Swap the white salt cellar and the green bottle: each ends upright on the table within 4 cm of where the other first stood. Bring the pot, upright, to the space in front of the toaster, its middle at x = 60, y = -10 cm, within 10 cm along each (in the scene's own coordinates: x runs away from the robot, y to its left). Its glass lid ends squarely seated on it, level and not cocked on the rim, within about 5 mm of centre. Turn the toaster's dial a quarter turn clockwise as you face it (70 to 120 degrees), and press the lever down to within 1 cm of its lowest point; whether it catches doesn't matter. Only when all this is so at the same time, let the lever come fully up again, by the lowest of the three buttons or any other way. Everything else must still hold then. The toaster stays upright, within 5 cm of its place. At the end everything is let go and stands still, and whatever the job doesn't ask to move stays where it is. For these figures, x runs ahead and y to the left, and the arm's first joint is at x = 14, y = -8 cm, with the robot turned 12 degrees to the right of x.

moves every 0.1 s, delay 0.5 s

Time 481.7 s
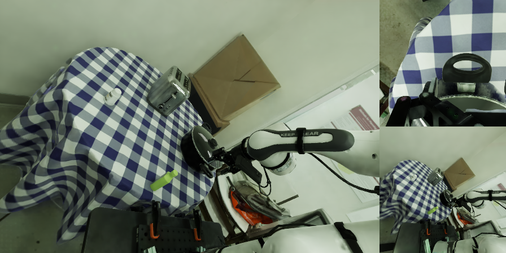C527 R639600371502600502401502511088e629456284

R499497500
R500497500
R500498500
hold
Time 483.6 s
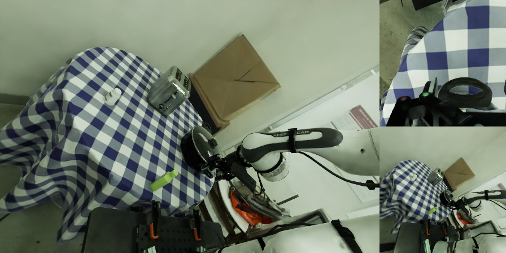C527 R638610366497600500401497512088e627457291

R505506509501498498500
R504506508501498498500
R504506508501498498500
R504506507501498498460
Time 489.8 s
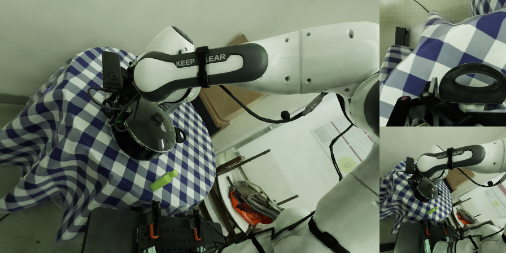C527 R520614369499600500463500593087e584471306

R598466459501479497500
R604476459501479497491
R604482459501479498495
R600484460502479500491
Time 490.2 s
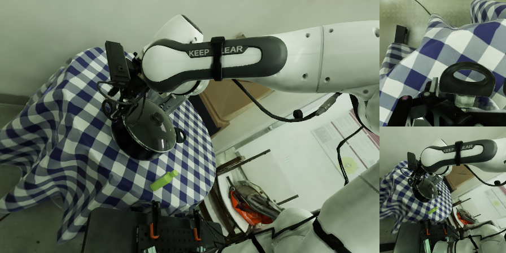C527 R520602367497600499450499587079e591466301

R597486460502479501495
R594489460502479501491
R591491460503478501500
R578497463503480501493
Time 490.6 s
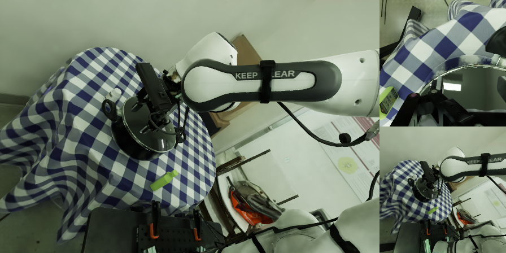C527 R546596359500600498433502575069e607458290

R566502466502481502500
R544507473502485502500
R527510480502489502500
R514508487502493501500
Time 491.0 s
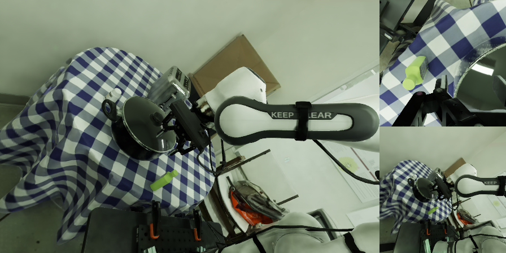C527 R572595351501600497419503559059e624456278

R508505491502496500500
R506502494502497500500
R506500495
R506500495
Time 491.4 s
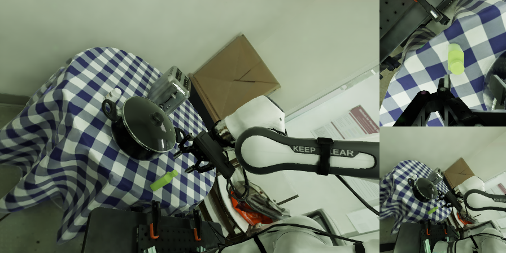C527 R588597344500600498411501546057e634457268

R506500495
R505500495
R503499496
R501498498
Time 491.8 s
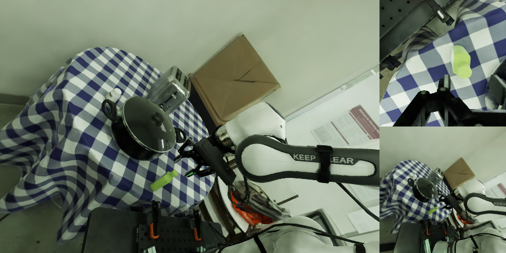C527 R588598343500600499410501544057e635457267

R500498499
hold
hold
hold
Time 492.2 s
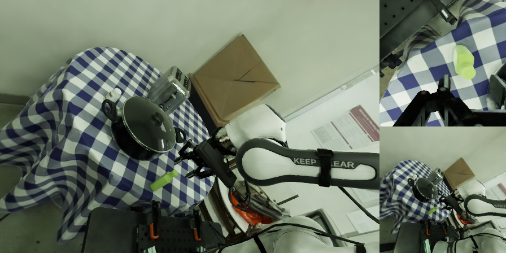C527 R589598342500600499409501542057e636457266

hold
hold
R500507500
R500512501
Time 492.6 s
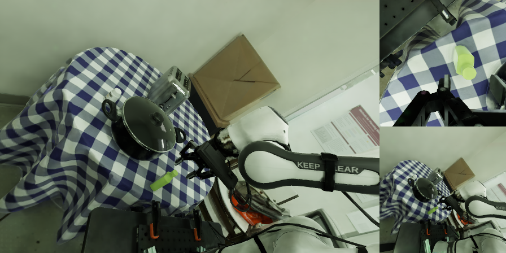C527 R589598342499600500409499542057e638458264

R499523501
R498532502
R499531502
R500528502
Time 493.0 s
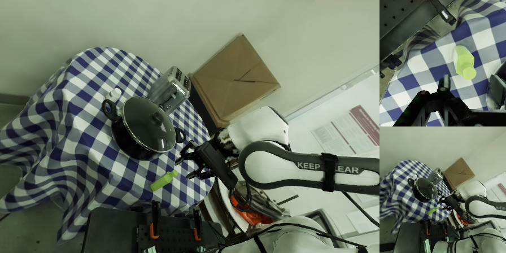C527 R589598342500600500410499543057e637457265

R500519503
R499511504
R499505505
R498502506
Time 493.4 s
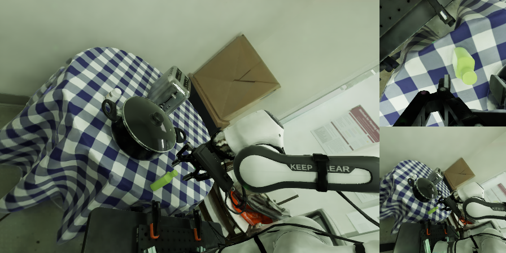C527 R589603341499600501410499543057e634457270

R498501506500500499460
R498502505500500499460
R498502504500500499460
R499502503500500499460
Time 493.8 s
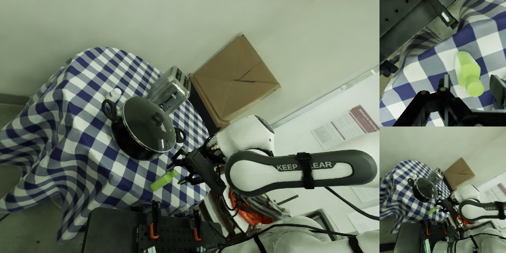C527 R589607341500600500410500543057e629456276

R498502501500500500467
R498501500500500500477
R498501499500500500480
R499501499500500500480
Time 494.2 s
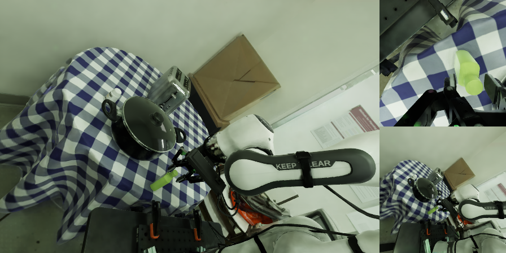C527 R589607342500600500410500543033e628456276

R499501499500500500480
R499501498
R499492500500497500490
R500484502500495500490
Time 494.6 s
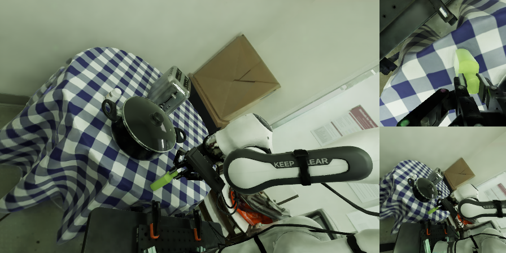C527 R589608343500600500410500543020e628456277

R503477510500483500490
R508472518499471500490
R511474525499461500490
R514479529499456501490
R514485530499453500490
R515490530498452500490
R514495529498452499490
R514498529498453498490
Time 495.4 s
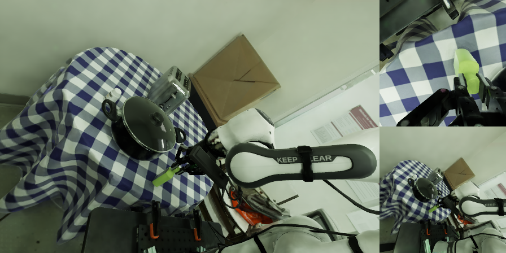C527 R589603348501600501403500523020e630456276

R512501525498459498490
R509502521497465499490
R506509515497470500490
R504514511497474501490
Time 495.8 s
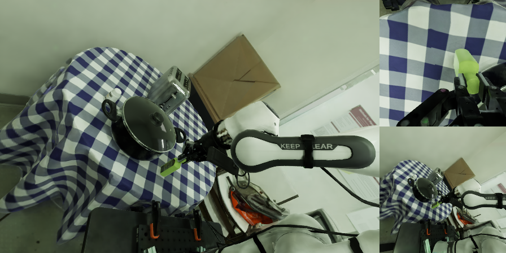C527 R592600357499600502403500477020e631456279

R502517507498482501490
R501517504499488501490
R500515502499493501490
R500513502499496502490
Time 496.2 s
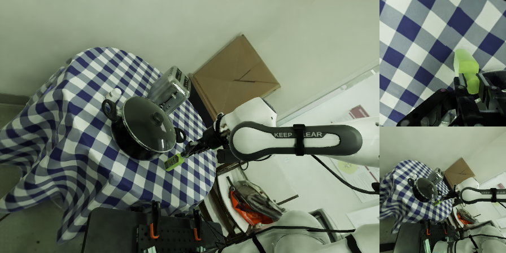C527 R595601364501600502418502442020e628456285

R500508502
R501503502
R502502500
R502502499
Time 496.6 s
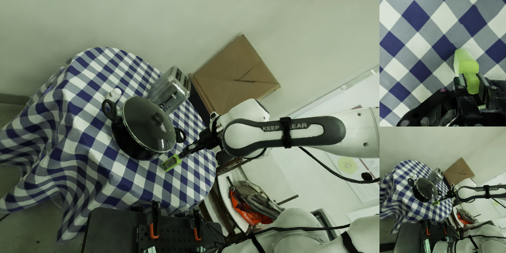C527 R596606365502600501428502431020e623457290

R502502499
R502502498
R502502498
R502502498
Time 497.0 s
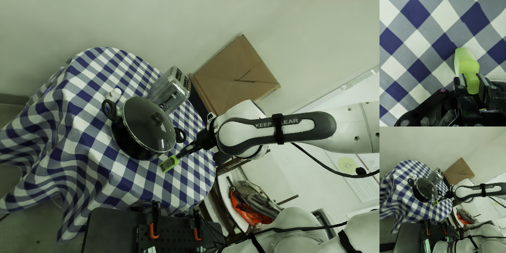C527 R595608366501600501429501430020e620457292

R501501499500500501536
R500500500500500500536
R500491500500501500535
R499482501501502501526
R495461512503508502511
R492443521504514504500
R486439542505520505486
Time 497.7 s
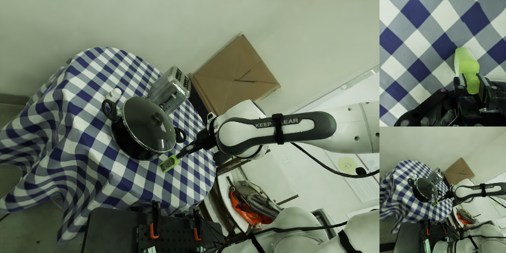C527 R595608366501600501429502430030e620457292

R482443558507524506490
R479459571507526506482
R476476576506527505490
R475490581505527504481
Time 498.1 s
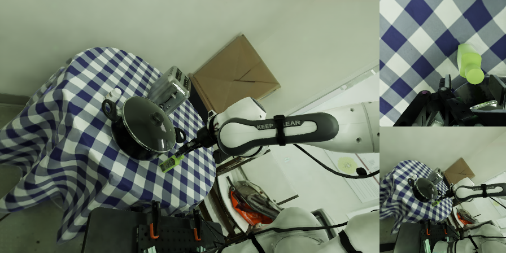C527 R594603370503600504425505434050e622457291

R473499586506526503489
R472503589507526503482
R472505590507525503491
R478506581506523503487
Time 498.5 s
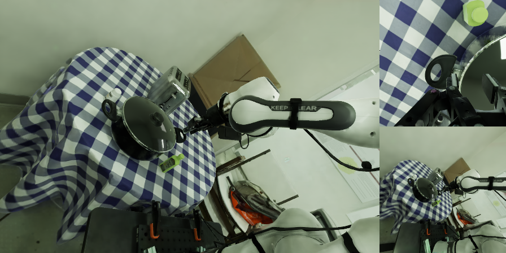C527 R587588389498599514411504455030e621457291

R483505573505520503494
R489507563505518503490
R493507557504516504495
R497507545503513504500
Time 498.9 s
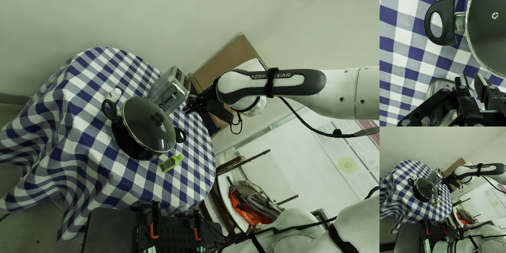C527 R578587415500597523402504482009e604463304

R499506535502510504500
R501502523501506504500
R501497514500504504500
R502494509500503504500
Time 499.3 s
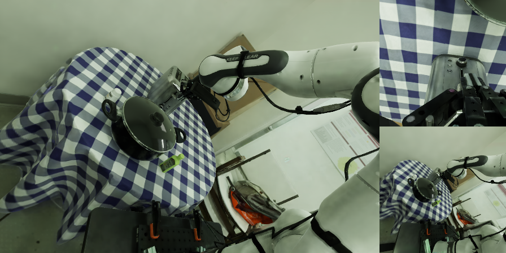C527 R573590431503596528400504497000e593470313

R502491506500502504500
R502491504500502504500
R502492503500502504500
R502493502499501503500
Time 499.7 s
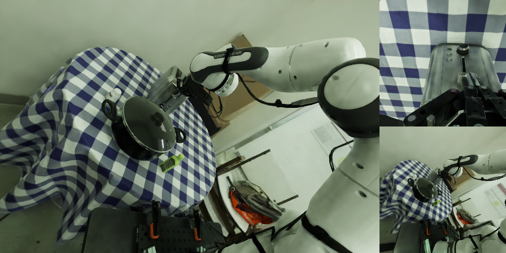C527 R572594438505596529400504504000e589476318

R502494500
R501495498
R500497496
R499498495
